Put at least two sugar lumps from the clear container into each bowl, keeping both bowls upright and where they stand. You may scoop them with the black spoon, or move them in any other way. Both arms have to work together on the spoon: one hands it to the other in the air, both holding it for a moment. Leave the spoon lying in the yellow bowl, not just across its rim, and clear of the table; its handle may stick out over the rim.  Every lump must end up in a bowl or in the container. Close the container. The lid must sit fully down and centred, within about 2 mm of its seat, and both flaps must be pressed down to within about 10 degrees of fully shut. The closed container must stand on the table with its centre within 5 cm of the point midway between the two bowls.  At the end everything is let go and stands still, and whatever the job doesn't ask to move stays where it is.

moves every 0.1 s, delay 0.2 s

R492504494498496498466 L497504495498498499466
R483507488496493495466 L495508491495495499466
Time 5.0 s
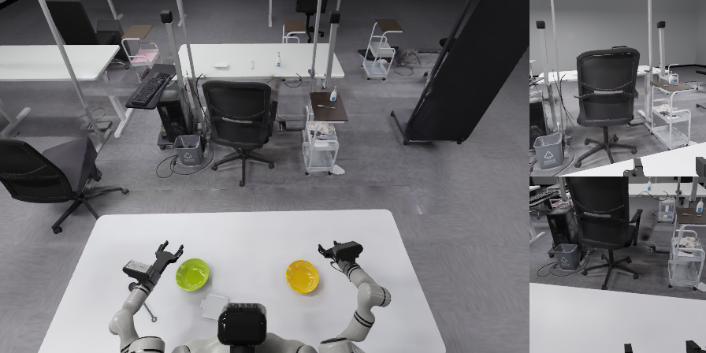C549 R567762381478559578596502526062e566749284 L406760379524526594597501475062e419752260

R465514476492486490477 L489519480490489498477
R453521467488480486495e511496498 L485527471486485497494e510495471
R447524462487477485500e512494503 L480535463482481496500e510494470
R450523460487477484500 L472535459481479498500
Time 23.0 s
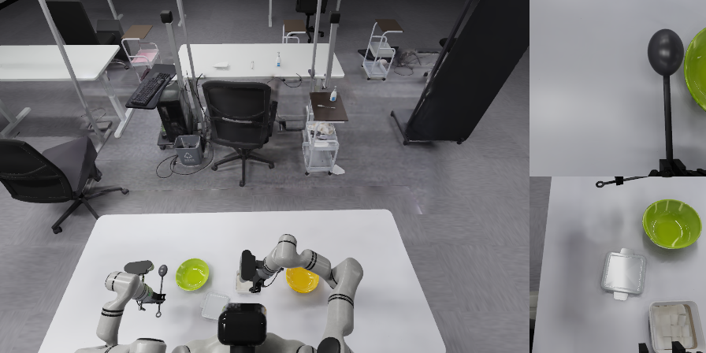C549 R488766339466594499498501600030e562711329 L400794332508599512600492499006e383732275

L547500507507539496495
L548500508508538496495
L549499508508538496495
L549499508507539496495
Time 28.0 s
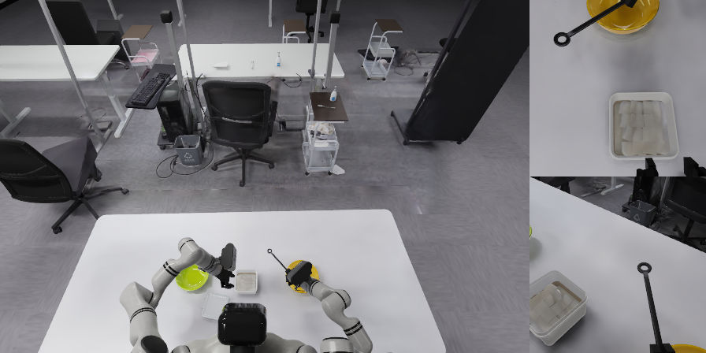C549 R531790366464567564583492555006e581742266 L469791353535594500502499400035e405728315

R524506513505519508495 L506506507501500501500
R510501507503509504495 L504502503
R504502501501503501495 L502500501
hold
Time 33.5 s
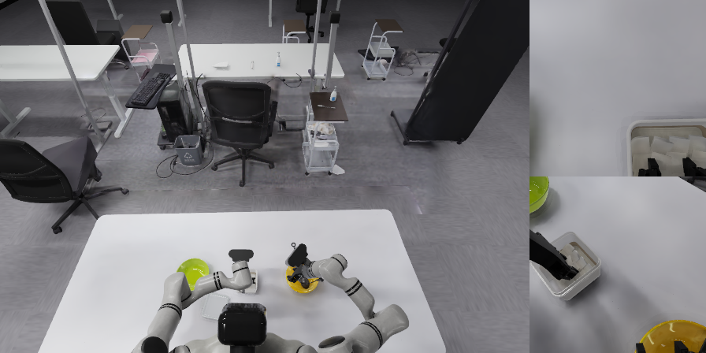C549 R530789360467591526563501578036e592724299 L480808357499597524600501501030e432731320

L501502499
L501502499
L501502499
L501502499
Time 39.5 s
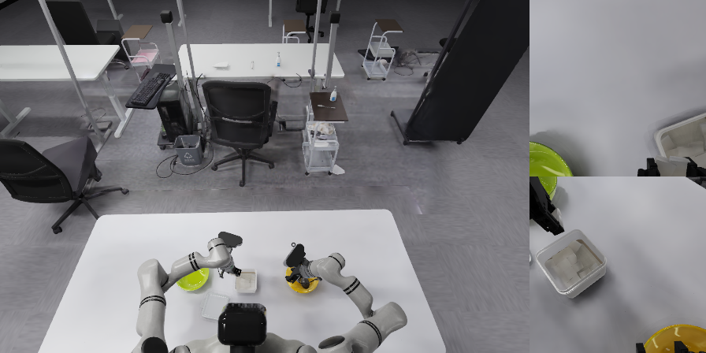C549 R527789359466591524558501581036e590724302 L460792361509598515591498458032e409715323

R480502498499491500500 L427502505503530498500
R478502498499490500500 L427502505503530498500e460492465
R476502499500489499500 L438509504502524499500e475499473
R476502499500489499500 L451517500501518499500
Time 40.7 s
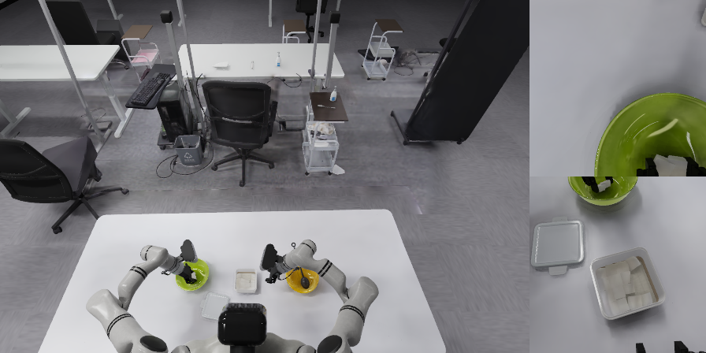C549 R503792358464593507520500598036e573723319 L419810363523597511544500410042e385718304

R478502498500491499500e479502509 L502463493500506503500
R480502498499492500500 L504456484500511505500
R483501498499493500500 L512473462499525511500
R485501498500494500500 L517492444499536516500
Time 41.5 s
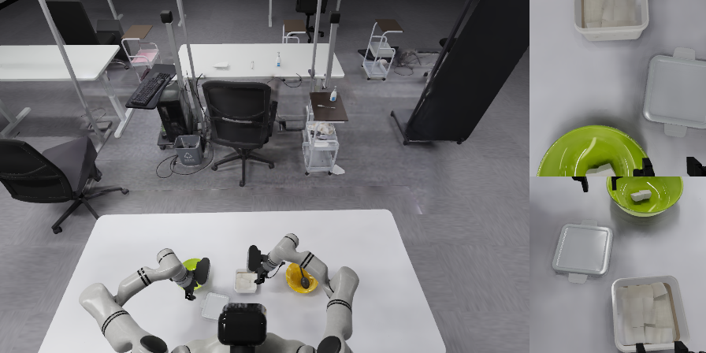C549 R491794357465594500500501600036e561722325 L428799337501600500490500401042e384712306

R496500499 L502516500
R497500499 L502506499
R498501499
R498501499
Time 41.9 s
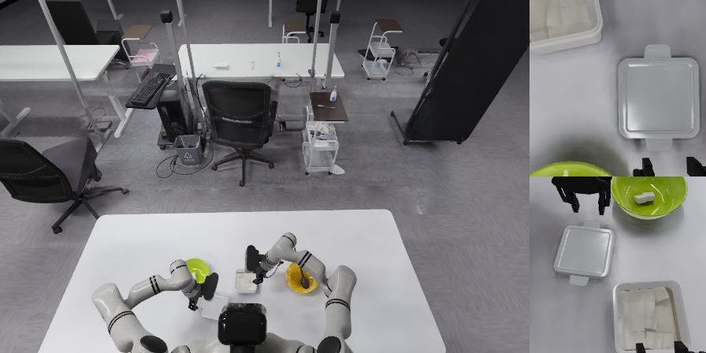C549 R490794357466594499499501600036e560721325 L430806335499600500484500401042e387717307

R498500499
hold
hold
R488506499500499505500
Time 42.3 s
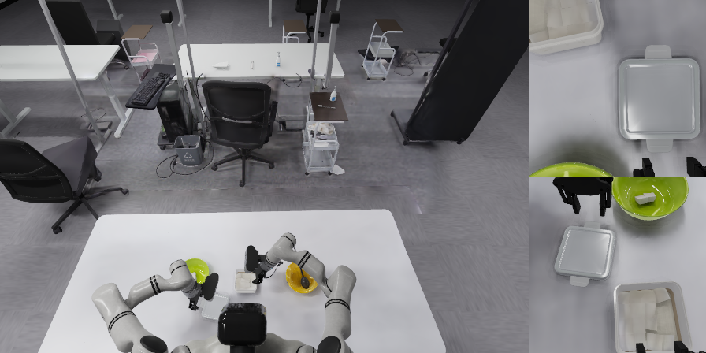C549 R490794357465594499499501600036e559723325 L430806335500600500484500401042e387717307

R476511499500499509500
R472523497499500509500
R472532497499500507500
R482529497499500501500
R490519498500500497500
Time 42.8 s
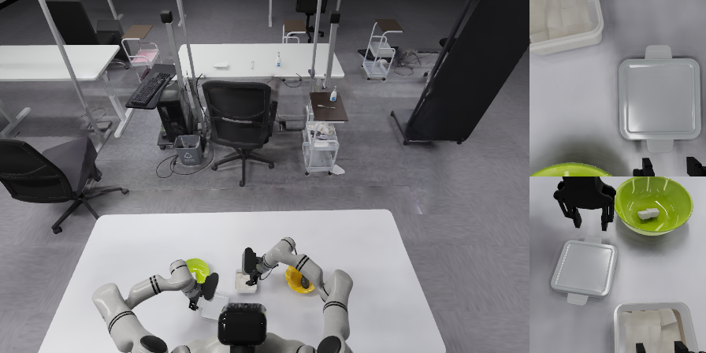C549 R480803357455589498497500600036e556726323 L430806335500600500484500401042e387717307

R495509500501499490500
R497506499500500484500
R496502499501499481500
R497502499501498480500
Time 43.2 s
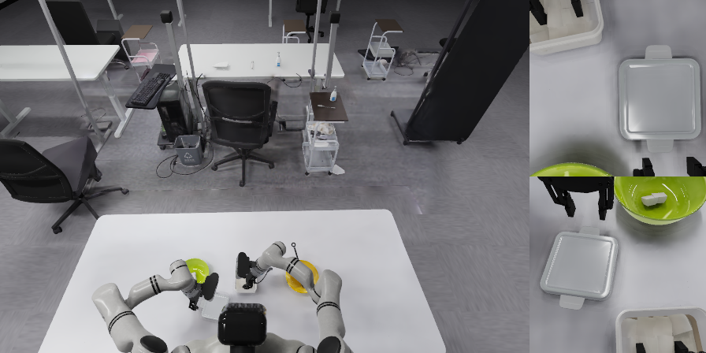C549 R478808356467595498499501600036e546726324 L430806335500600500484500401042e387717307

R497502499500498487491
R498502499500499494491
R499502499500500499494
hold
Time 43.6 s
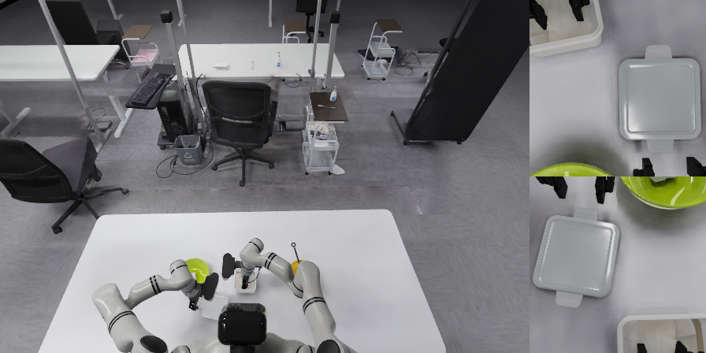C549 R477809356486599498497501600031e533719327 L430806335500600500484500401042e387717307

Re501497502
Re501497502
R500501501500500500507
hold
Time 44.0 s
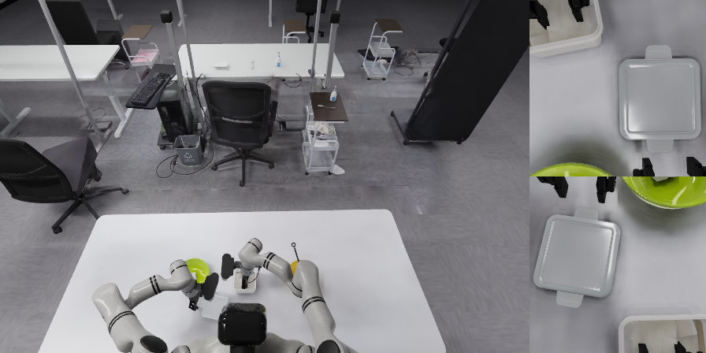C549 R477809356486599498497501600031e532719327 L430806335500600500484500401042e387717307

hold
hold
hold
R500502501501500500514
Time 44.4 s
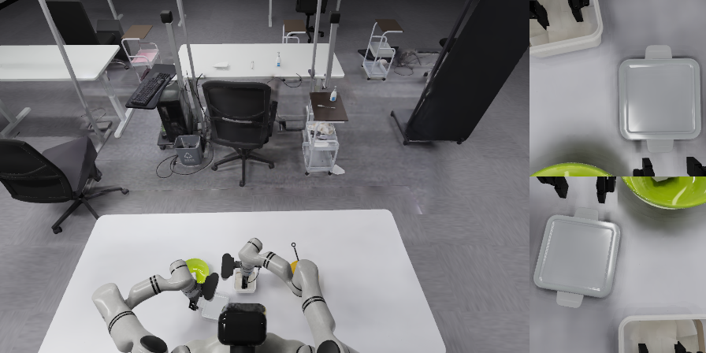C549 R477809356486599498497501600031e532718328 L430806335500600500484500401042e387717307

R500502501501500500505
R500502501
R500503498
R500503499
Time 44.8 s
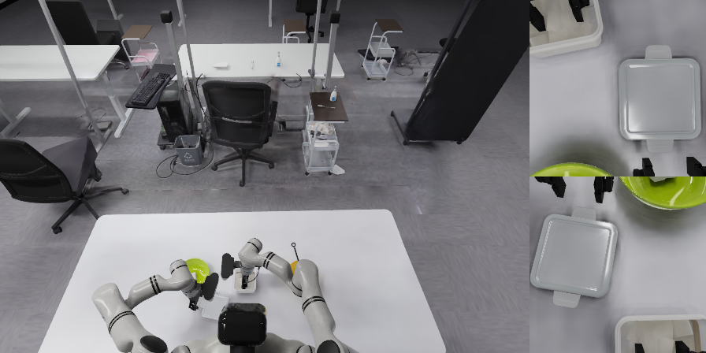C549 R477808357486599499497500600036e532718328 L430806335500600500484500401042e387717307

R500503500
R500503500
R500502499
R500502499
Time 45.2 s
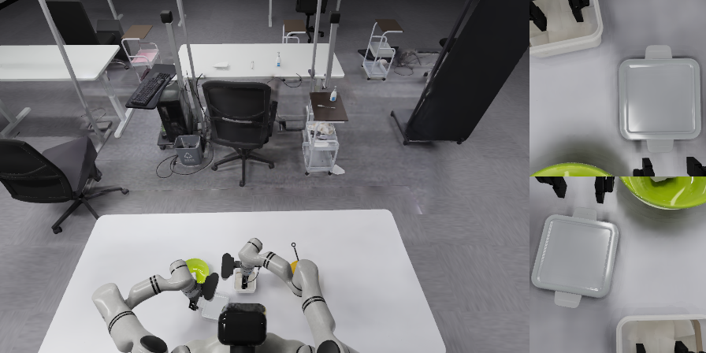C549 R477809357486599499497501600036e532718328 L430806335500600500484500401042e387717307

R500503500
R500503500
R500502499
R500502499
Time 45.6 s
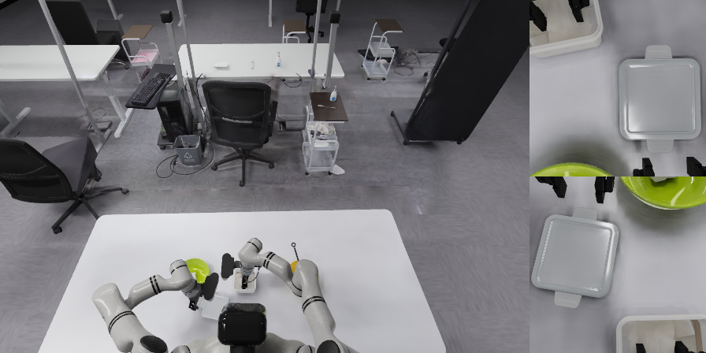C549 R477809357486599499497501600036e532718328 L430806335500600500484500401042e387717307

R500503500
R500503500
R500502499
R500502499
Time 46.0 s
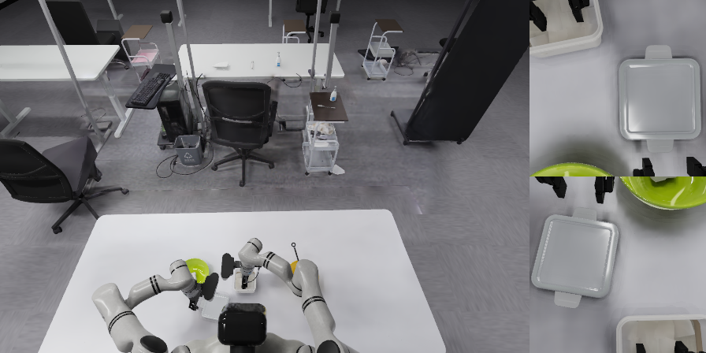C549 R477809357486599499497501600036e532718328 L430806335500600500484500401042e387717307

R500503500
R500503500
R500502499
R500502499
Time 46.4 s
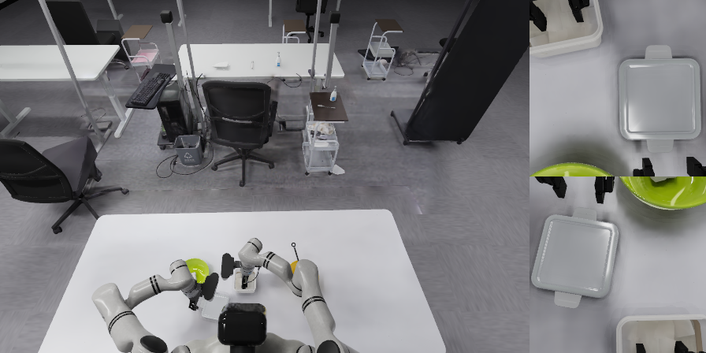C549 R477809357486599499497501600036e532718328 L430806335500600500484500401042e387717307

R500503500
R500503500
R500502499
R500502499
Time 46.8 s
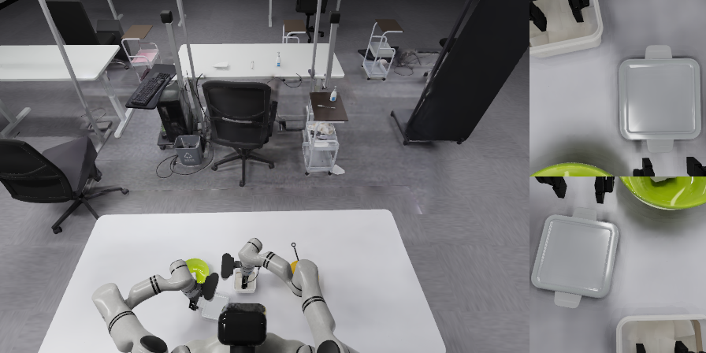C549 R477809357486599499497501600036e532718328 L430806335500600500484500401042e387717307

R501502499
R501503499
R501503500
R500502500
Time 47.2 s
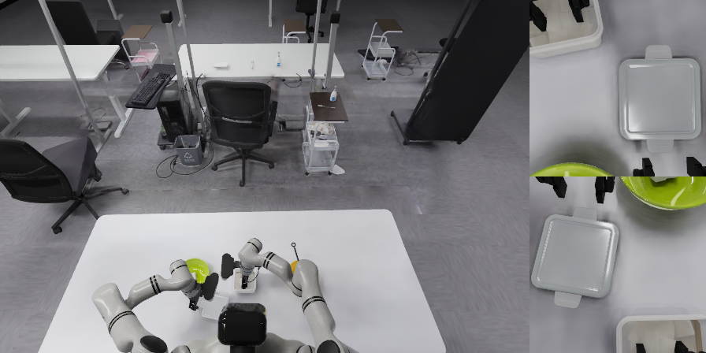C549 R477809357486599499497500600035e532718328 L430806335500600500484500401042e387717307

R501491500
R501479500
R502468501500504499495
R502462503500508499495
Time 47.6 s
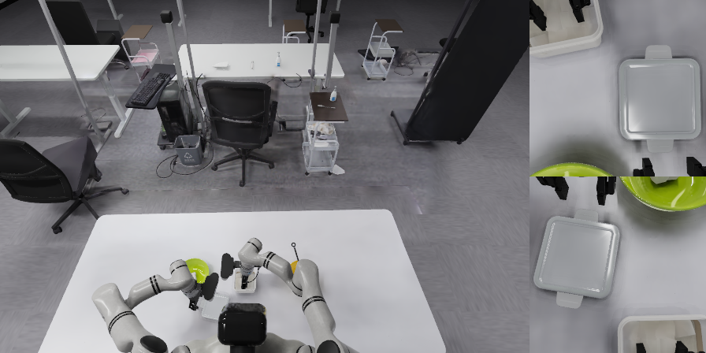C549 R477805356486599499497501600035e533717328 L430806335500600500484500401042e387717307

R502475501499522499500
R503489501498536498500
R504497498498543497500
R502498497498546497500
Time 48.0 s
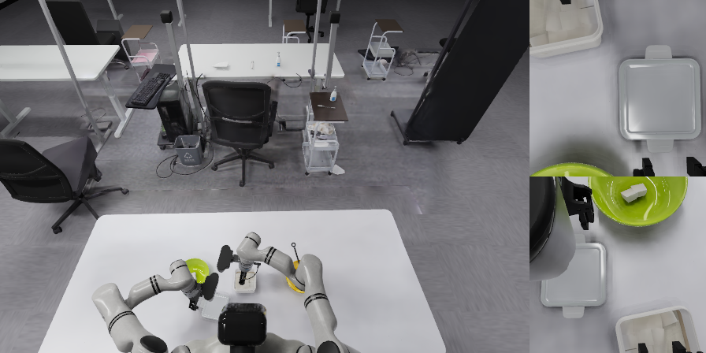C549 R478795356488599501530503596031e534713330 L430806335500600500484500401042e387717307

R501498496497546497500
R502498497497546497500
R502498496497546497500
R502498496497545497500
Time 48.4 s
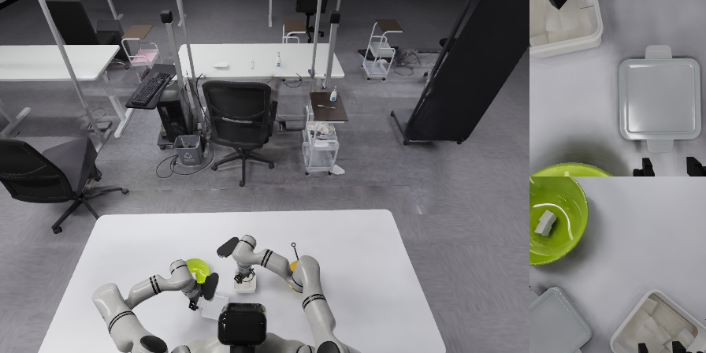C549 R479795355494600504585503553031e531714329 L430806335500600500484500401042e387717307

R501498497498533497500
R501498498499521498500e495493501
R500499498500510499500e499494502
R500499501
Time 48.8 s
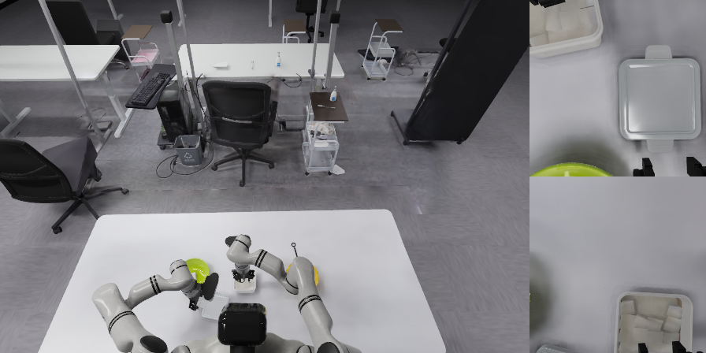C549 R479794354499600502600500505031e527713328 L430806335500600500484500401042e387717307

R500499502
R500499502
hold
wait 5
R500505508
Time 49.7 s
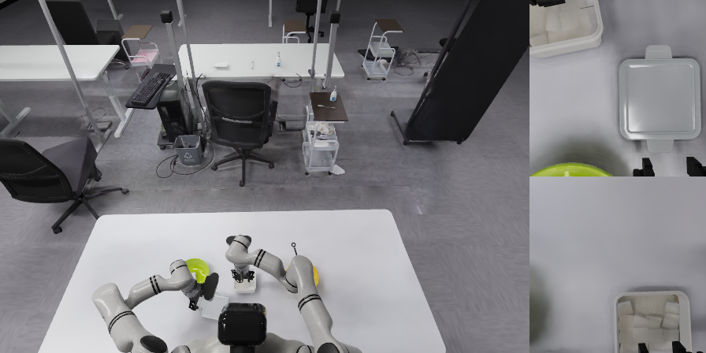C549 R479794354500600503600500503031e525712328 L430806335500600500484500401042e387717307

R500511516
R498523520
R496532520
R496529510
R495522500
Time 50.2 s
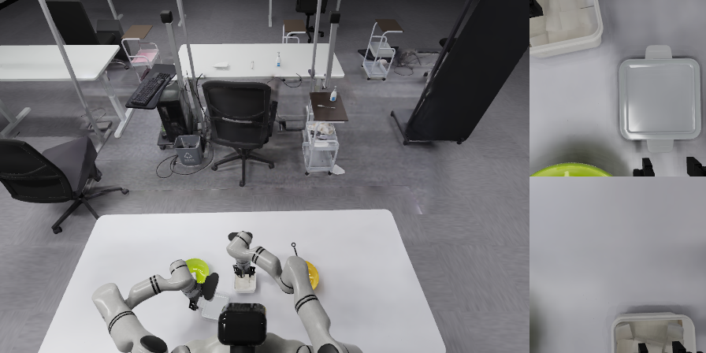C549 R481803363500600503600500502031e520711327 L430806335500600500484500401042e387717307

R495515496
R497509497
R497505497
R498505497
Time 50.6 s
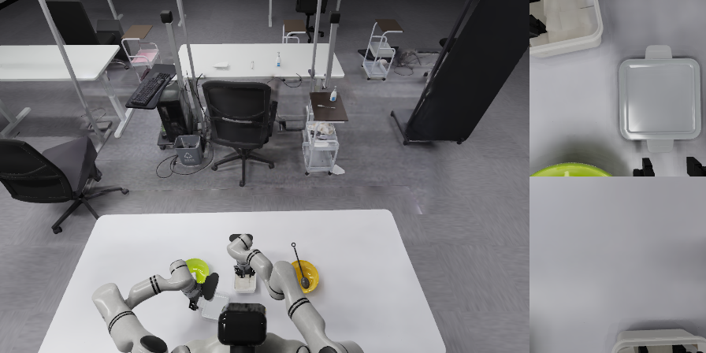C549 R480809364500600503600500502031e513711323 L430806335500600500484500401042e387717307

R498503497
R499502498
R499501498
R499501498
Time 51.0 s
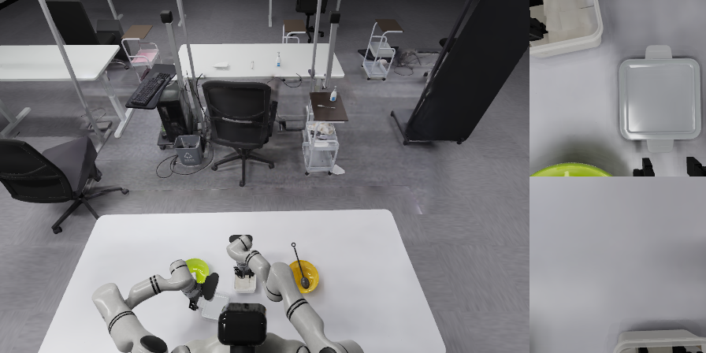C549 R479810364500600503600500502031e511710322 L430806335500600500484500401042e387717307

R498501497
R498501497
R499501498
hold
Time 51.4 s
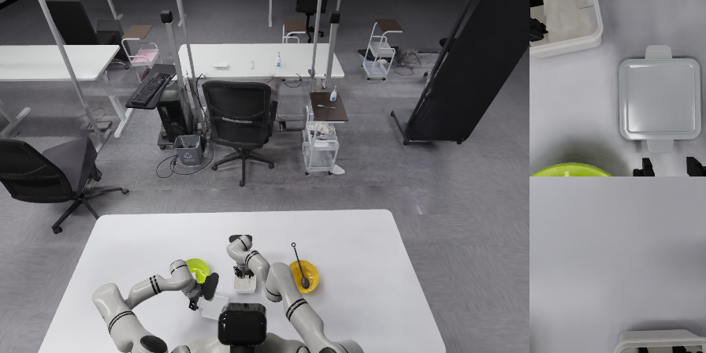C549 R479810363500600503600500503031e511710322 L430806335500600500484500401042e387717307

hold
R500499497499501500504
R500498495
R500498494
R503499496e525512510
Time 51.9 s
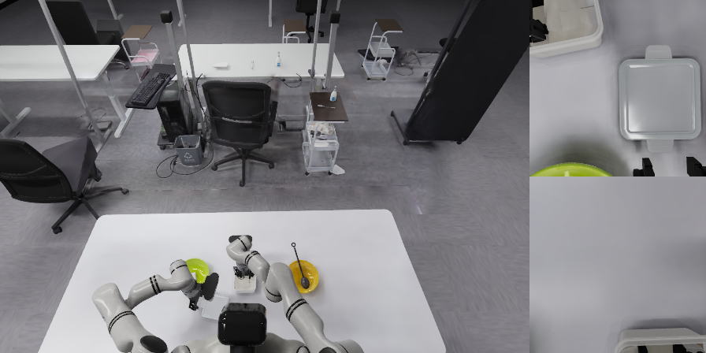C549 R478810362500600502600500502034e512711322 L430806335500600500484500401042e387717307

R506501498500500500495e517507507
R505501501500500500495
R503500501500501500504
R502499501
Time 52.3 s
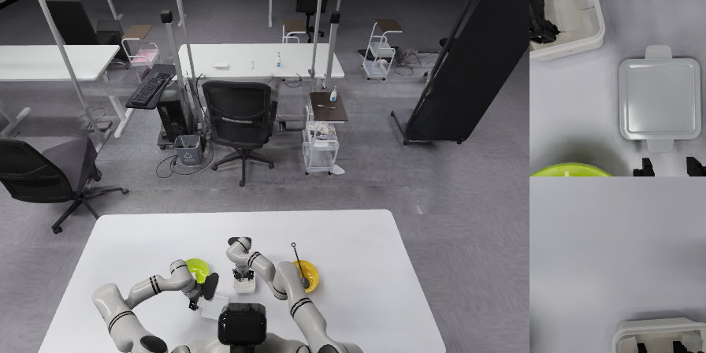C549 R479810360499600502600501503032e517713324 L430806335500600500484500401042e387717307

R502499498
R503499496
R503500494
R503501494
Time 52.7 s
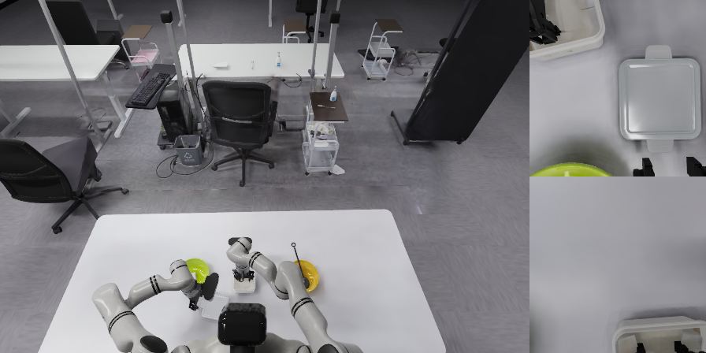C549 R478809359499600502600501502036e519714325 L430806335500600500484500401042e387717307

R502501497500500499491
R502501499500500499491
R501501500500500500494e503496503
R500501499500500500495e504496503
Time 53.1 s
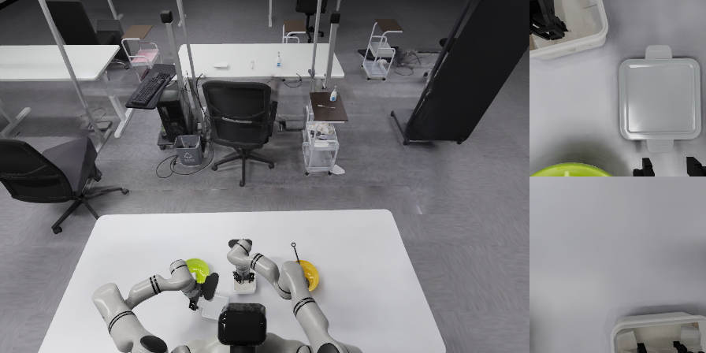C549 R479810358500600502600500502033e521715325 L430806335500600500484500401042e387717307

R500499500500500500495
R500499500500500500495
R500500499500500500505
hold
